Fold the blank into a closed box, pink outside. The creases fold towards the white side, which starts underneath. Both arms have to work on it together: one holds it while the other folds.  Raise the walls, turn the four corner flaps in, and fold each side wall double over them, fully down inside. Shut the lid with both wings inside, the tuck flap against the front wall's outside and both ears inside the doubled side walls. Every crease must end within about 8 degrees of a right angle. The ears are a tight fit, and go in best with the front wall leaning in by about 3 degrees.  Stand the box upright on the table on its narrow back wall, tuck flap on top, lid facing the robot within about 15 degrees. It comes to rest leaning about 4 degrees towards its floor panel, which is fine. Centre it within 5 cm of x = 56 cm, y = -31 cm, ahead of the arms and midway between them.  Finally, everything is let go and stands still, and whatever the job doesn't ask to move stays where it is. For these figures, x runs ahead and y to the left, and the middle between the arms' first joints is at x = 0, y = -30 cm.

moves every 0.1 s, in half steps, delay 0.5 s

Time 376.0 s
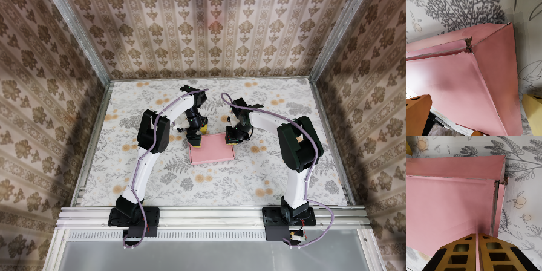C560 R526728369459591501590541514000 L494733373525590463518533593091

R500508498 L508478502
R500508498 L508474502
R502508498 L506472501
R502508498 L504474499
R500508498 L503480496
R502508498 L501486494495502497500
R502508498 L500494492494502499500
R502508498 L502494492495502497500
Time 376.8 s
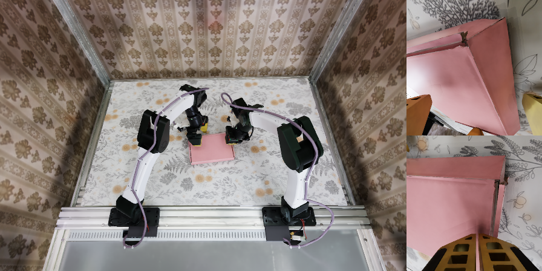C560 R526728369459591501590541514000 L495732374526590465518531593091

R502508498 L502494492495502497500
R502508498 L502494492495502497500
R502508498 L501494494
R502508498 L501498496
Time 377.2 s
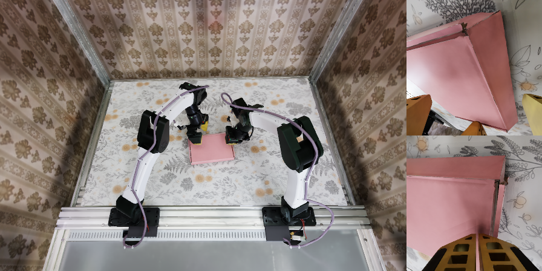C560 R526728369459591501590541514000 L495730375526590466518530593091

R502508498
R500508498 L500506498
R502508498 L500506498
R502508498 L500506500
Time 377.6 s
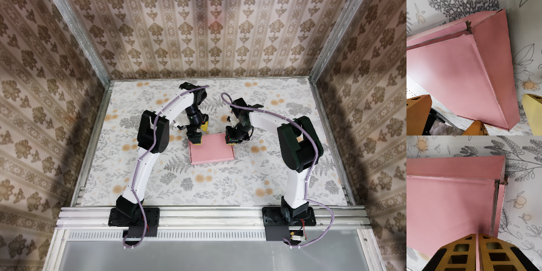C560 R526728369459591501590541514000 L495729374527589464519531593091

R502508498 L500508500
R502508498 L498508500
R502508498 L500512498501500504500
R502508498 L500516498505500507500
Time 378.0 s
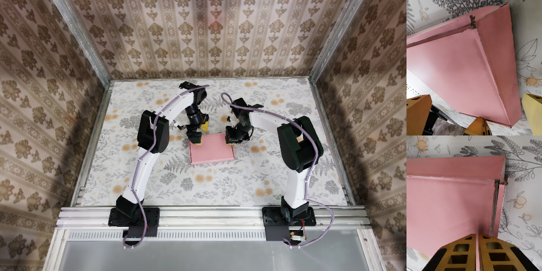C560 R526728369459591501590541514000 L496728374528589464520532593091

R502508498 L499520496506502511500
R502508498 L499524496509502514500
R502508498 L498522500512502513500
R502508498 L497520504512500511500
R502508498 L496512509513498507500
R502508498 L496508507511496504500
R502508498 L497502505511496504500
R502508498 L497496504511496504500
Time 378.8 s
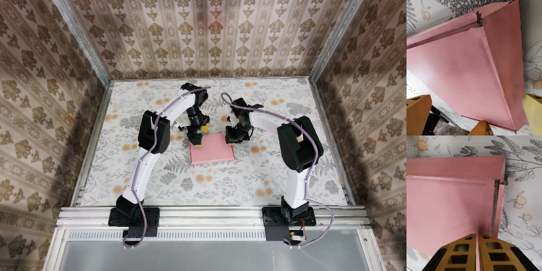C560 R526728369459591501590541514000 L496731371524589462522534592091

R502508498 L497490504511498504500
R502508498 L498488502511498506500
R502508498 L498486502511498506500
R502508498 L496486501511498506500
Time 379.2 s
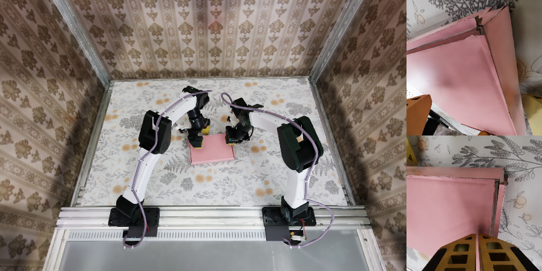C560 R526728369459591501590541514000 L496734371524589462522533592091

R502508498 L496486501511498504500
R502508498 L498484502509498504500
R502508498 L498484502509498506500
R502508498 L498484502507498506500
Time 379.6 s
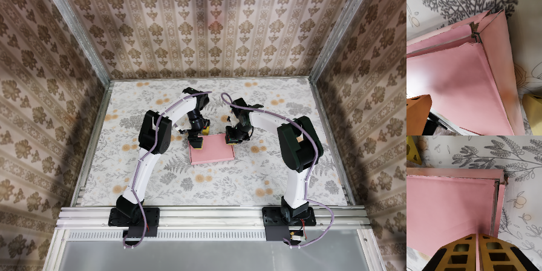C560 R526728369459591501590541514000 L496734371523590462521533592091

R502508498 L497484504507498504500
R502508498 L497486504
R502508500 L499492506
R502508500 L501498506
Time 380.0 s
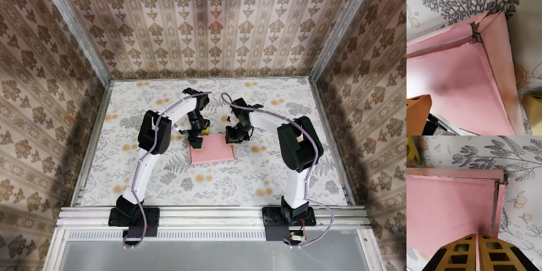C560 R526728369459591501590541514000 L496735370522591464521532593091

R502508500 L501504506
R502508500 L501506504
R502508500 L501506504
R502508500 L501506504
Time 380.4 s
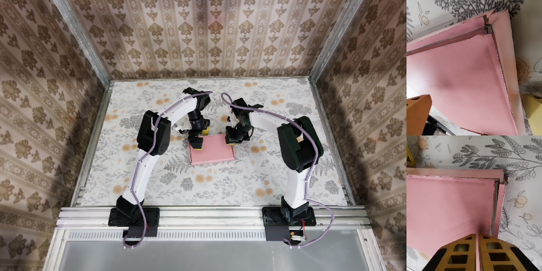C560 R526728369459591500590541514000 L496732370521592466520530593091

R502508500 L499504504
R502508500 L500504502
R502508500 L500504502
R502508500
R502508500
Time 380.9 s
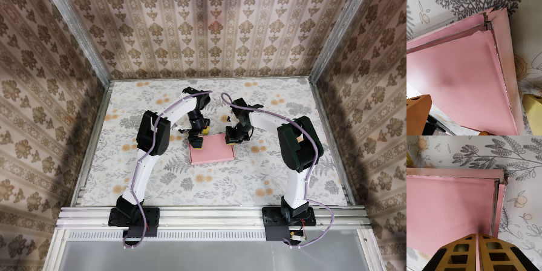C560 R526728369459591500590541514000 L496732370522592467520529594091

R502508500
R502508500
R502508500
R502508500
R502508500
R502508500
R502508500 L503504496
R502508500 L505504495
R502508500 L507504493
R502508500 L510504490
R502508500 L509506486
R502508500 L509506484
R502508500 L506504483
R502508500 L506500483
R502508500 L504496482
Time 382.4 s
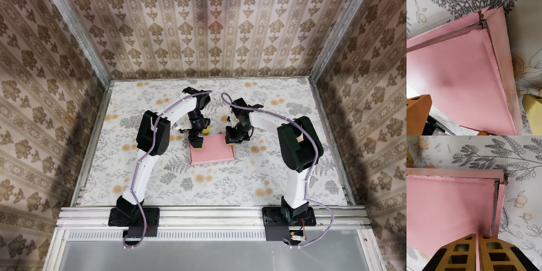C560 R526728369459591500590541514000 L496732371522592467520528594091

R502508500 L504492482
R502508500 L502488482
R502508500 L502488482
R502508500 L502488482
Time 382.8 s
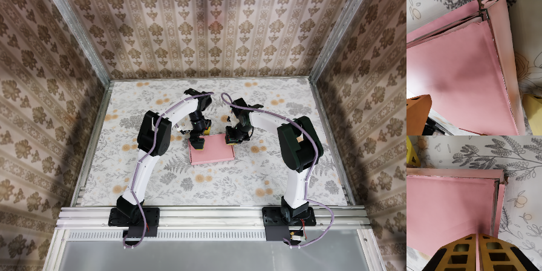C560 R526728369459591500590541514000 L497734370522592468520528594091

R502508500 L502488482
R502508500 L502488482
R502508500 L501488484
R502508502 L502490488
R503508505 L502490490
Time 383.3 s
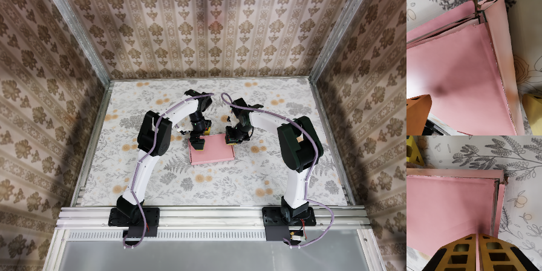C560 R526728369459591500590541514000 L497735370521592468520528594091

R503508505 L502490492
R503508505 L502492492
R503508505 L502492492
R503508505 L502492492
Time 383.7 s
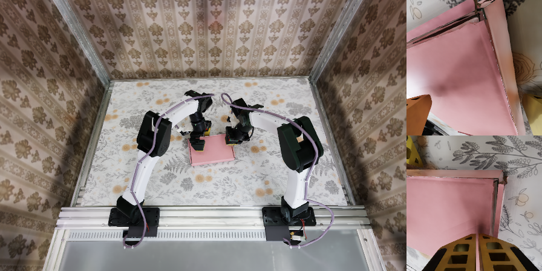C560 R526728368458591500590541514000 L497734369521593469519528594091

R503508505 L502492492
R503508507 L501496496
R503508507
R503508507
R502508509
R501484504502498500500
R500460502504496503500
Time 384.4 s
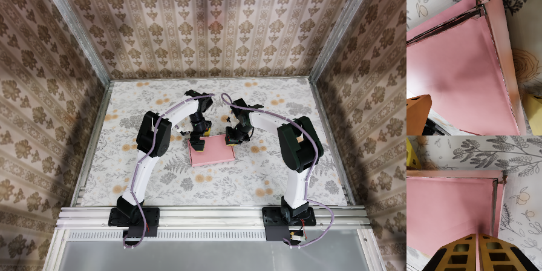C560 R526728368458591499590542514000 L497733368520592468519528594091

R499462504504496503500
R498464512507498504500 L501502506
R484460507525504507500 L498504512
R471458494541508510500 L497506514
R460456484553514513500 L497506514
R449452500562520517500 L497504514
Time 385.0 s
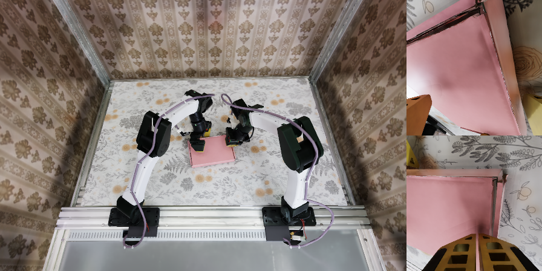C560 R527728365459591494590541514000 L498732366521591465519531593091

R444448523569526520500 L498504512
R441444531571530523500 L498504512
R439442530571532525500 L500504510
R435438530570532528500 L500504510
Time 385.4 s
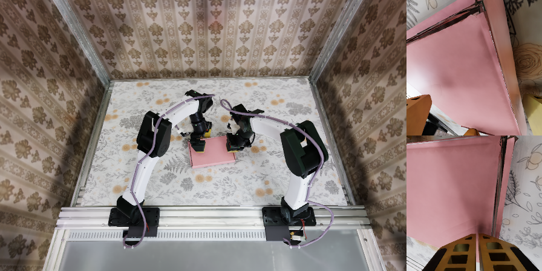C560 R526728353461592499590538519000 L498732366521591465520531593091

R425430540573534533500 L500504510
R413422546576536540500 L500504508
R406424542575536544500 L501504506
R405426536572536545500 L501502504
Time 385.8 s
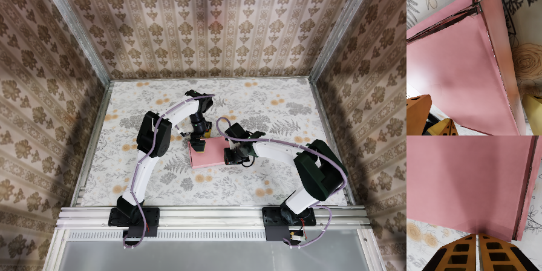C560 R524730343463592516592532524000 L498732366521591465520531593091

R418418551558534546500
R430416563544532546500
R444434572532530543500
R448456567525524540500
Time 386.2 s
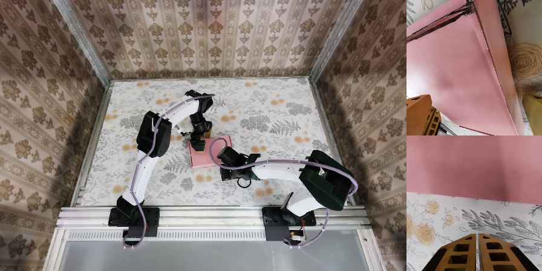C560 R520733335466587537593524529000 L498733367522592466520530593091

R449474561521518537500
R447474559519516537500
R452472556518516534500
R462472547514514529500
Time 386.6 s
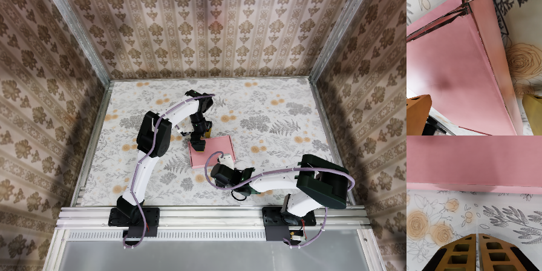C560 R515731334465578552593524528000 L498733367521592467520529594091

R471472541511512525500
R476472536508512522500
R479474534508512520500
R478474538508512520500
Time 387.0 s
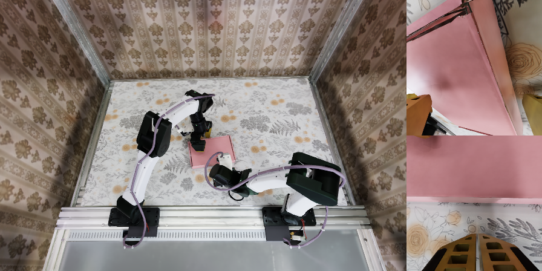C560 R512733337462573556592527527000 L498733367522592467520529594091

R477472542508512520500
R477472542507510518500 L500502498
R478472540507508516500 L501504496
R476472540505506515500 L501504494
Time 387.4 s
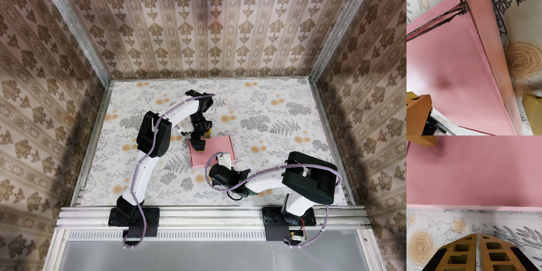C560 R511733338460571558592529527000 L498733368522592467520529594091

R474472540505506515500 L500504490
R472472539505504513500 L500504488
R470472539507502514500 L499504484
R472472539508502512500 L498502481
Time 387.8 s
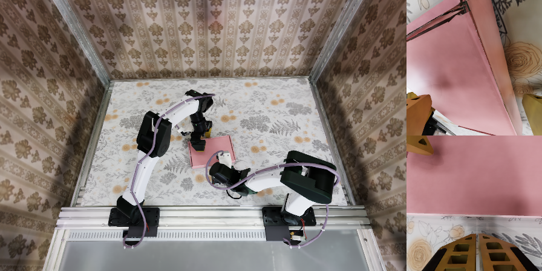C560 R511733340461570559592531525000 L498733368522592467520529594091

R472472537506502511500 L500498480
R473472533506502511500 L501492484
R474472529506502511500 L500488488
R474472527508502512500 L500488490
